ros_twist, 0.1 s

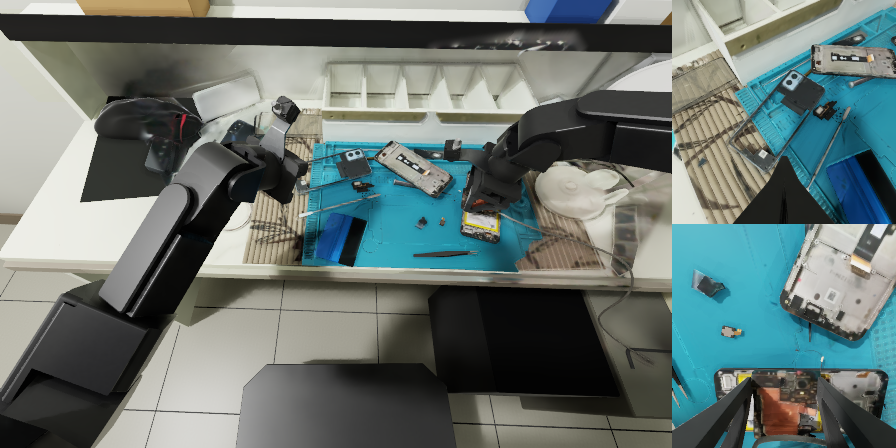R 546 -235 38, 6 19 -98, 95 -30 0, 50. L 563 86 107, 60 -47 -64, -62 -79 0, 0. Base. Camera 220 26 509, 50 0 -87, -1 -100 0

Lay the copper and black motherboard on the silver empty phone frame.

right_twist: {linear: {x: 0.024, y: 0.100, z: 0.018}, angular: {x: 0.04, y: 0.00, z: 0.08}}
right_gripper: {position: 0.046}
left_twist: {linear: {x: 0.000, y: 0.000, z: 0.000}, angular: {x: 0.00, y: 0.00, z: 0.00}}
left_gripper: {position: 0.000}
cmd_vel: {linear: {x: 0.000, y: 0.000}, angular: {z: 0.00}}
